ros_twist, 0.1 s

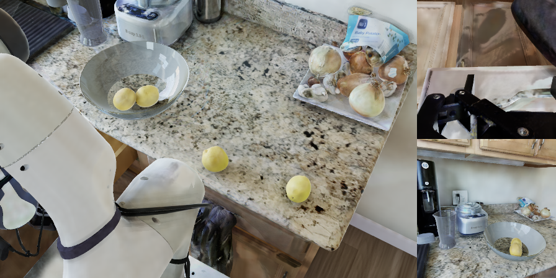R 79 455 -133, 53 3 -85, 3 100 5, 88. Camera -168 -206 846, 54 31 -78, 49 -87 0

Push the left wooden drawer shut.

twist: {linear: {x: 0.133, y: -0.007, z: 0.001}, angular: {x: 0.00, y: 0.00, z: 0.00}}
gripper: {position: 0.088}
